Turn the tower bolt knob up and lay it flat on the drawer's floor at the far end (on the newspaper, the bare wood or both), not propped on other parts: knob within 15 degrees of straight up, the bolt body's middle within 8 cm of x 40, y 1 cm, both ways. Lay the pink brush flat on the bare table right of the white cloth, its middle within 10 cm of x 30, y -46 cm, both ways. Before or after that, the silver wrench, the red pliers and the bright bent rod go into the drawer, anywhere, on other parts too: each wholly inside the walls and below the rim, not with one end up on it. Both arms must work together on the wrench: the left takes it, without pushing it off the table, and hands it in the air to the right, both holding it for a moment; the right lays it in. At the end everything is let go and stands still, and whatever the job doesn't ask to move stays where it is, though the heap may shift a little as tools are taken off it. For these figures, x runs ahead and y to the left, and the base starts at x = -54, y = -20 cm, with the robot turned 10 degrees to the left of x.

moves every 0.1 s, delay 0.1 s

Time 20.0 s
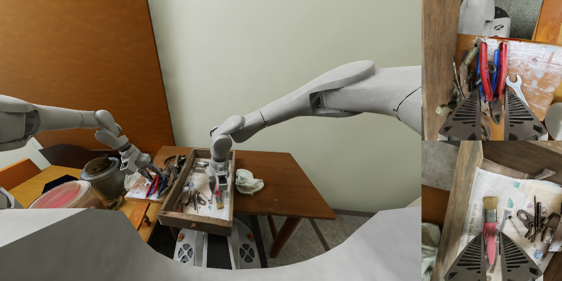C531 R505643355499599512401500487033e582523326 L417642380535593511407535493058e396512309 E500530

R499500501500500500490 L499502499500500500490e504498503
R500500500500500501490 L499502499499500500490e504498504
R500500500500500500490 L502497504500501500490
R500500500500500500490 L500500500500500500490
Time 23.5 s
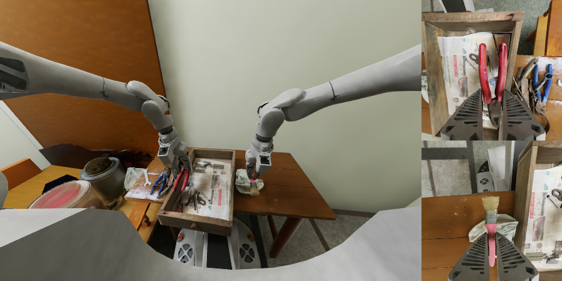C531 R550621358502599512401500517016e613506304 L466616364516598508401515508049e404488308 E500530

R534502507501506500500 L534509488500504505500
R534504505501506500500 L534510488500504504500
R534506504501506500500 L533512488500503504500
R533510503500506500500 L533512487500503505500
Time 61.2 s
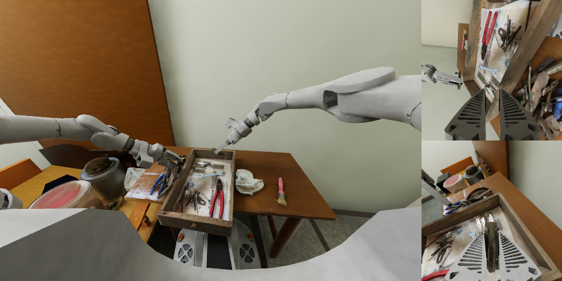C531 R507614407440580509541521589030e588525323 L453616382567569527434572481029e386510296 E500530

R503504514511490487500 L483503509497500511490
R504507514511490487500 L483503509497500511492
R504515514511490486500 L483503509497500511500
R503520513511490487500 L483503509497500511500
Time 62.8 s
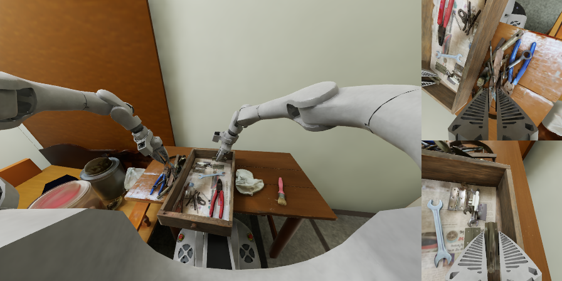C531 R508638417468592521515483597030e572533327 L432622392530594517409533474017e400501310 E500530

R505510501 L497501501499500502500
R504510501 L499501502499500502500
R504509500 L499501500
R504506499
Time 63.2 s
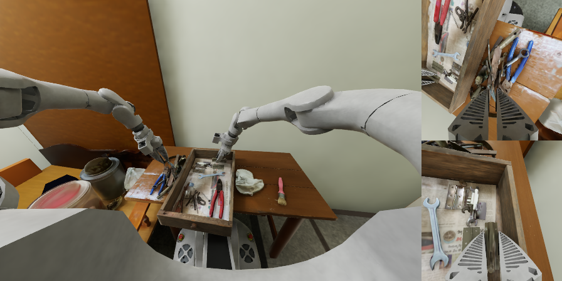C531 R508640418468592521515483597030e571535327 L430622392527595517408531474017e401501311 E500530

R504504500
R504503500
R504503500
R505503500
R503502500
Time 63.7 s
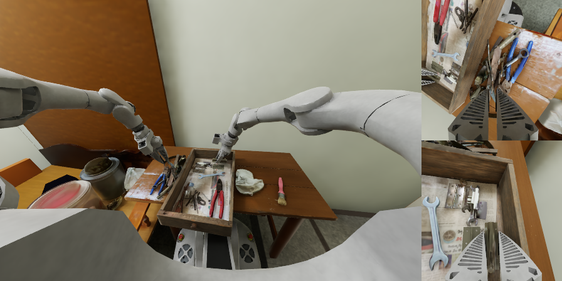C531 R508641417468592521515483597030e571536327 L430622392527595516408531474017e401501311 E500530

R502501500
hold
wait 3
R500500501501499500514 L501504500
R500500501501499500511 L502507501
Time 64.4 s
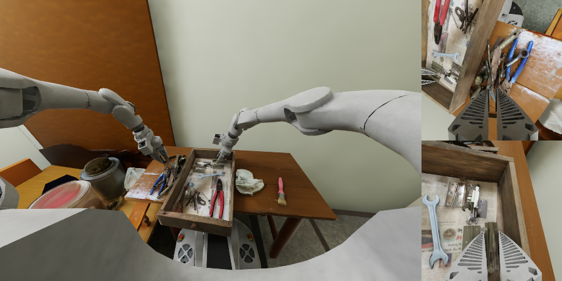C531 R509642417469593521514482597034e571536327 L430622392527595516408530474017e401501311 E500530

R500499501500500500506 L504513503
L504518505
R501497499 L506523505
R502494498 L508526506
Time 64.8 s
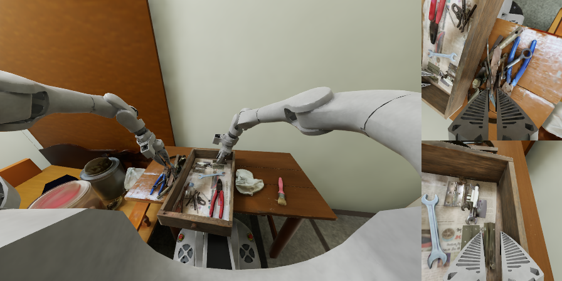C531 R509642417468592521514482597040e571535327 L432628392527595516408530474017e402504313 E500530

R505486498 L507524505
R507480498 L506520505
R509473498 L505514505
R510469497 L504511504
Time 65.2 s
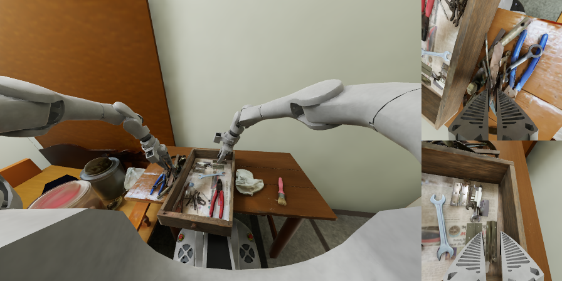C531 R510637415469593520513483598040e575531327 L434637394527595515408530474017e405508316 E500530

R506479499 L502505503
R506481500 L501502503
R506480497 L501501503
R506479498 L501501503
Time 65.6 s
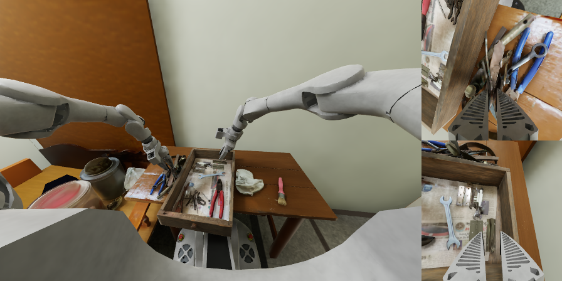C531 R514628413469593521513482598040e581523326 L435639394527595515408530473017e406510317 E500530

R504487500 L501500503
R503489500 L501500503
R502489498 L500500503
R502489498 L501500502
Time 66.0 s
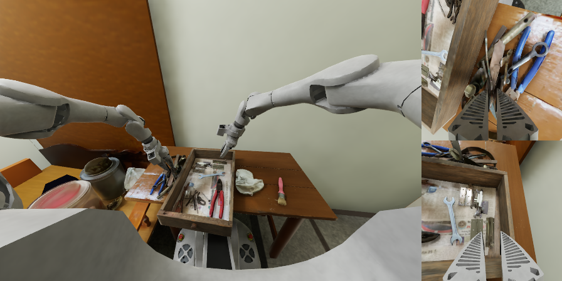C531 R515623413469593521513482598040e583520326 L435639394527595516408530474017e406510317 E500530

R502491498
R502491498
R501493499
R501494499e504501499 L500500501500500500495
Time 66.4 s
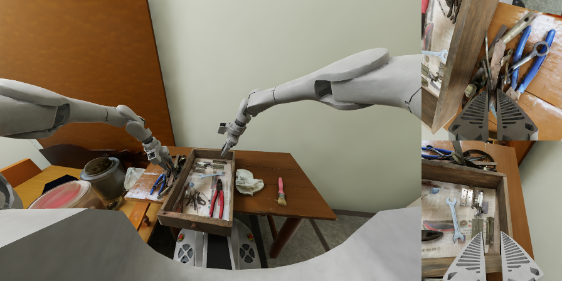C531 R516621413469593522513482597040e585518325 L435639394527595516408530474017e407510317 E500530

R502493498e504501499 L500500501500500500495
R502496498 L500500499500500500495
R500499498 L500500499500500500495
R499498500 L499500500500500500495
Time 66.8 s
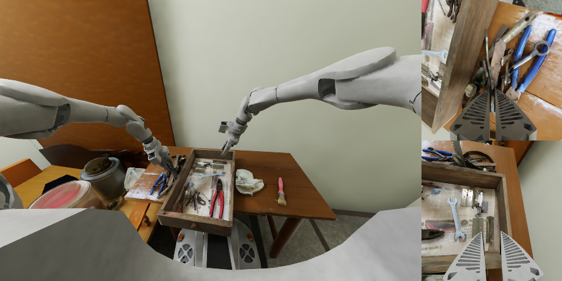C531 R517619412469593521514482597040e586518325 L435639395527595516408531474006e407510317 E500530

R499498501 L499499500500500500495
R499498501 L499499500500500500495
R499497501 L500500500500500500495
L500500500500500500507
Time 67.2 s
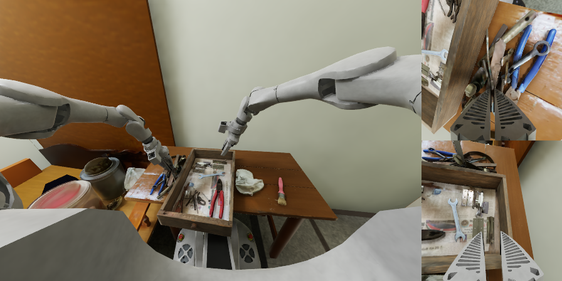C531 R516619412469593521514483598040e586518325 L435639395527595516409531474006e407510317 E500530

hold
hold
L499497499
L498493499
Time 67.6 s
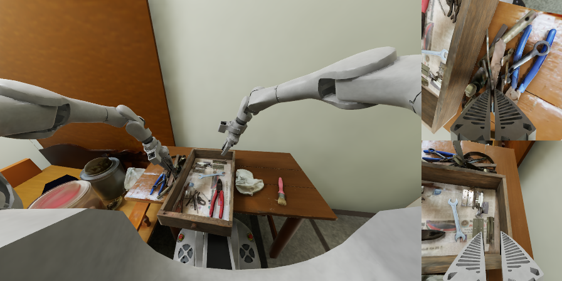C531 R516619412469593521514483598040e586518325 L435639395527595516409531474006e406510317 E500530

L498484498500502500500
L498477497499503500500
L499468497499505501500
L500462499499507501500
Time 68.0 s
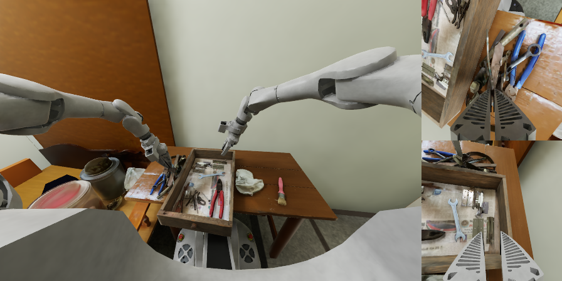C531 R516619412469593521514483598040e586518325 L434632394527595515408530477006e406506316 E500530

L506461499499509501500
L509463498499510501500
L517474494499508501500
L522483492499506501500
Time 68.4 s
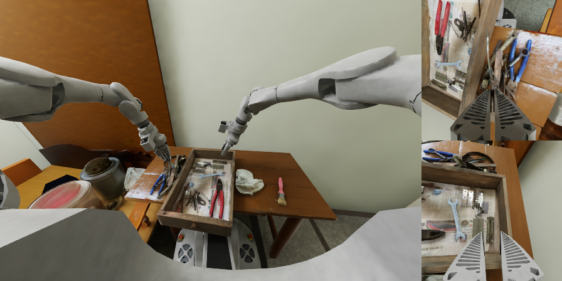C531 R516619412469593521514483598040e586518325 L436618392527596509405528487006e409500317 E500530

L528492488499505501500
L532497487499505501500
L533499486499505500500
L533500486500504500500
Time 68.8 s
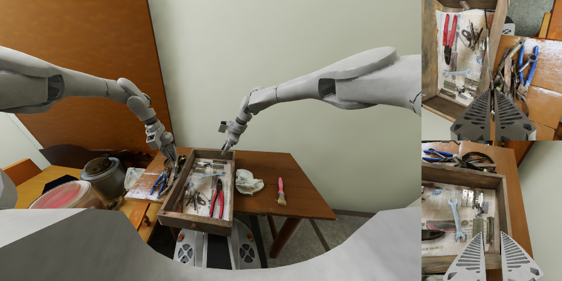C531 R516619412469593521514483598040e586518325 L447615387526596506404526494006e411496316 E500530

L532500486500504500500
L532499486499504500500
L531502485499504501500
L532505485499504501500
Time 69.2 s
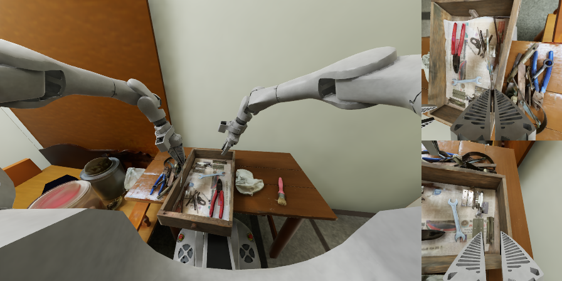C531 R516619412469593521514483598040e586518325 L462616380526597503403526500006e412493316 E500530

L531508485499504501500
L530510485499504501500e505504505
L530513484499504500500e505507505
L530516482499504500500
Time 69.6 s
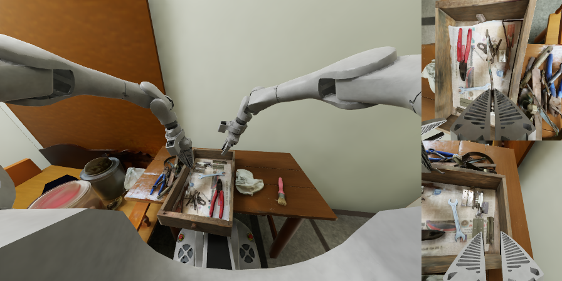C531 R516619412469593521514483598040e586518325 L473619375525597501403525506006e415493318 E500530

L530516483499504501500
L530515484499504501500
L529518484498503500500
L527520485498503500500
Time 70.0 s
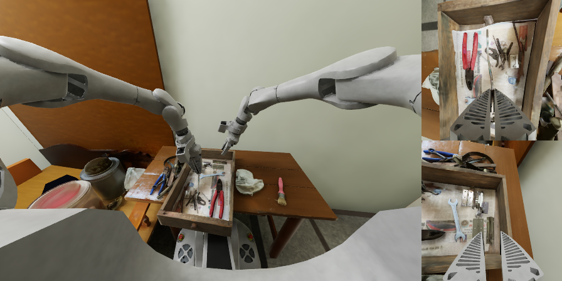C531 R516619412469593521514482598040e586518325 L483624370524597500403524510006e419495320 E500530

L516514490
L512515492
L511518494
L511519493e502514505
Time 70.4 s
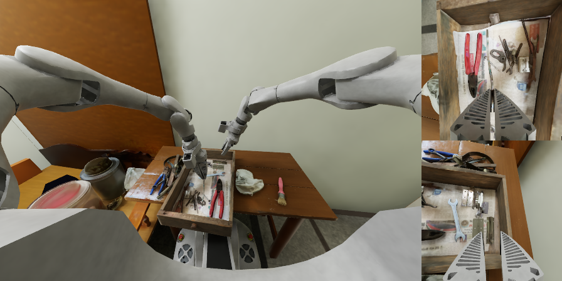C531 R516619412469593521514482598040e586518325 L490631366523597498403523512006e423498323 E500530

L508512495e500510503
L503512495
L502512498
L503512498
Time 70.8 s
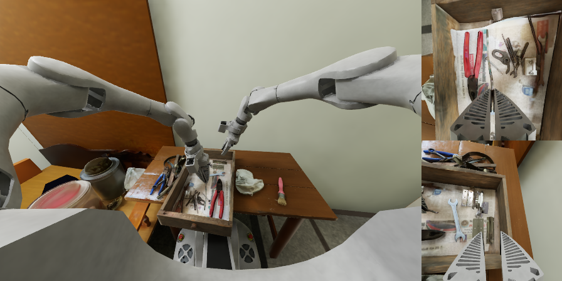C531 R516619412469593521514482598040e586518325 L492635365523597498404524512006e423501324 E500530

L502510499
L502509499
L502508499
L502508499
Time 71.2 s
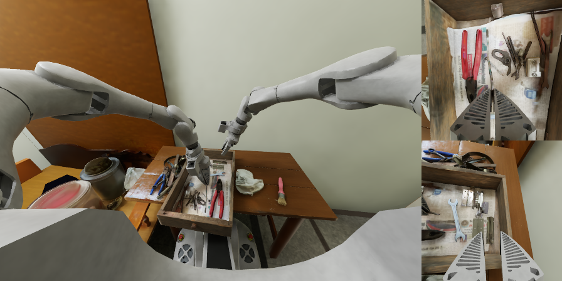C531 R516619412469593521514482598040e586518325 L492639364524597498404524512006e424503325 E500530

L501509499
L501506499
L501503499
L500502500
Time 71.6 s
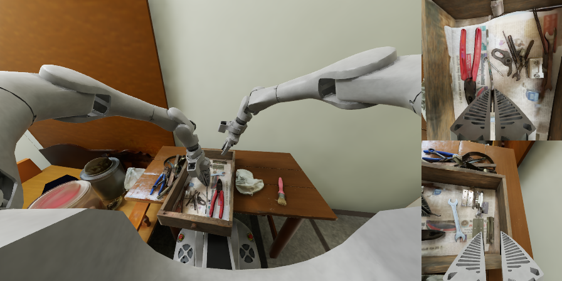C531 R516619412469593521514482598040e586518325 L493640364524597498404524512006e424505325 E500530

L500502500
L500502499
hold
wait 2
L501500500500500500517
